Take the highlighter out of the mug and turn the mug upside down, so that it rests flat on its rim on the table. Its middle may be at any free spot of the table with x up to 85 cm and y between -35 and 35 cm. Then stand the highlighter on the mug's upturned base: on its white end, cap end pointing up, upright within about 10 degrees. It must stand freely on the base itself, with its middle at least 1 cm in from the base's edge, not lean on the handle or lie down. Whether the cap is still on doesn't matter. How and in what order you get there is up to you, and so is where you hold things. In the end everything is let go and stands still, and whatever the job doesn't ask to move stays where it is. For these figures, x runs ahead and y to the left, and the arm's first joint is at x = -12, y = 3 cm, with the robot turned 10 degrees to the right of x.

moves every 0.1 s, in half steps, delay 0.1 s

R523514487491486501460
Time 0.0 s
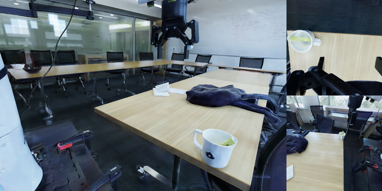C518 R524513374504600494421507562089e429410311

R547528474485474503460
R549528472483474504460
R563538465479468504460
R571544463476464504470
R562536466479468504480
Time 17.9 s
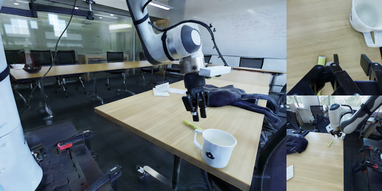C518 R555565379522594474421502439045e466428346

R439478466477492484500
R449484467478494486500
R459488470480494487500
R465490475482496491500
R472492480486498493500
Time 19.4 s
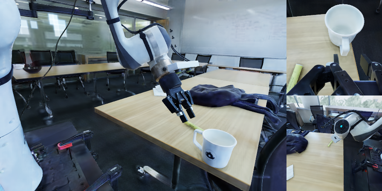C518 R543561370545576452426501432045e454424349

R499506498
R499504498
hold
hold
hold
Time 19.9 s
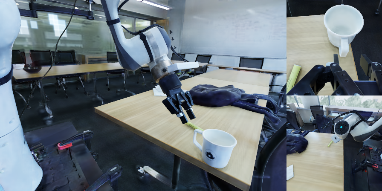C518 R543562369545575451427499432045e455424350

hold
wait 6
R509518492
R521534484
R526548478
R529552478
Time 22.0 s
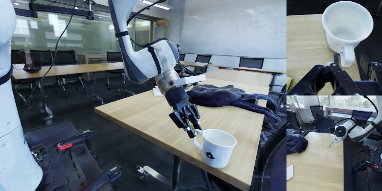C518 R549572363544574450427497432045e461431355

R508512502505502497500
R507510503505502497500
R505508504506502498500
R504508502506500498500
R504506502
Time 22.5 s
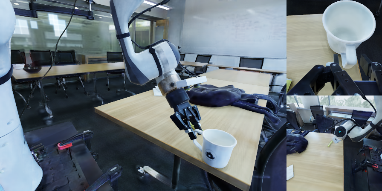C518 R550573363544575450427498432045e462431356

R503504501
hold
hold
hold
hold
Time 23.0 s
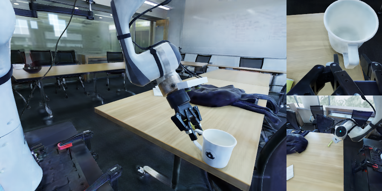C518 R550574363545575452427499432045e462432356

hold
R497500499500500500460
R497500499500500500460
R497500499500500500460
R497500499500500500467
R497500499500500500477
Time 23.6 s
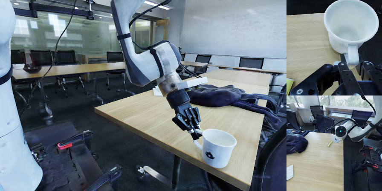C518 R550574363545575452427500432019e462432356

R497500499500500500483
R497500499500500500483
R497500499500500500483
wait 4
R494470513511502509490
R489440527519502518490
R482424548530502528490
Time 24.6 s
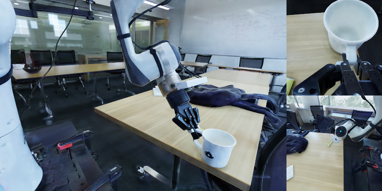C518 R550574364544576453427500432016e462431355

R479412559538502535490
R476416569541500537490
R472426574541500537490
R469440580541498537490
R466450587539498537490
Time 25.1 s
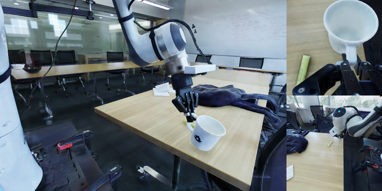C518 R546564376526592470424501435016e460424345

R478462565529496526490
R483464569527496526490
R480464575528498527490
R485466565524498525490
R485464575527496526490
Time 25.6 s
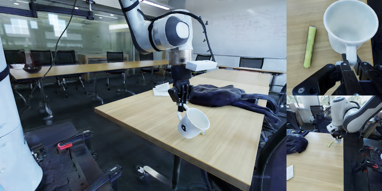C518 R540560389510599489423501436016e460422340

R482466581530496528490
R487470571527496526490
R487472578529496526490
R485476586533498528490
R490480576528498525490
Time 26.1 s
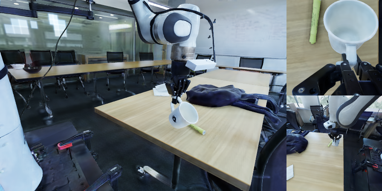C518 R536556401496600505422500437016e462422339

R489484584532496527490
R487486593536496529490
R484490602542496535490
R484494606545496535490
R494494581535496527490
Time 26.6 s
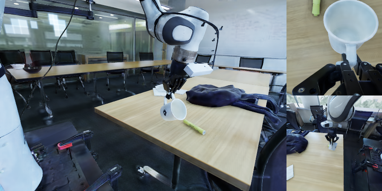C518 R531556415481595523421499438016e466425340

R498498576537496526490
R497498572537498526490
R498494569534498523490
R500496562534498523490
R503494558533496521490
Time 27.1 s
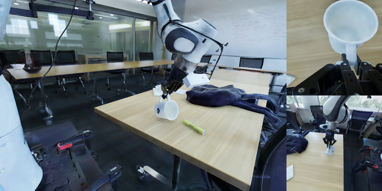C518 R528559424468587538421498439016e474430341

R502492554532496520490
R506490549531498518490
R507486543529498515490
R504490536524496511490
R504496531519496507490
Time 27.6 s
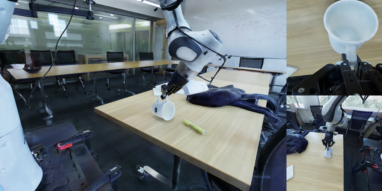C518 R527561429461579548420497439016e479435340

R503502527515496504490
R503504527515496504490
R502504525514496503490
R502504525514496503490
R502504525512496504490
R502504525512496504490
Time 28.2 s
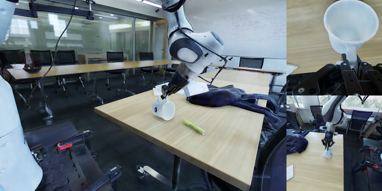C518 R527561430460578549421498439016e480436340

R502504525512498504490
R502504525512498504490
R500500500500500500490
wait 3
R499500498500500500514
R499500498500500500511
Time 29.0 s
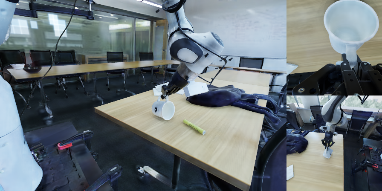C518 R527561430460577549421498439016e480436340

R499500498500500500511
hold
R503496501
R503494501
R503494501
R503494501
R503494501
R503494501
R503494501
R504496499490500488500
R503498498480500477500
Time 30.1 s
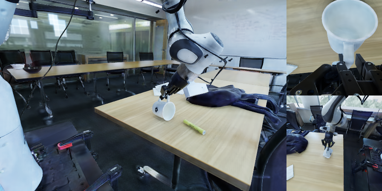C518 R527562430460578549421498439027e480436341

R499498498468500470500
R491498497460500469500
R488498493457500468500
R491498489456502467500
R495500484456504467500
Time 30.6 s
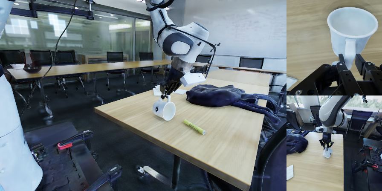C518 R528561431477593529422501438027e472433347

R497502481456504467500
R497502481457504468500
R498504482457504468500
R499504484457504468500
R500502486457504468500
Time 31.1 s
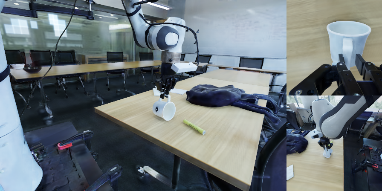C518 R528561430499600504422501438027e463431354

R501502487456504469500
R505502489456504469500
R509506492453504469500
R511510495453504469500
R512512497454504466500
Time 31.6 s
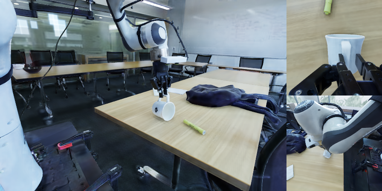C518 R527560428516597481422501437027e456432360

R516514499454504466500
R516512499452504464500
R516510499452504464500
R516510502453504462500
R517508503453504462500
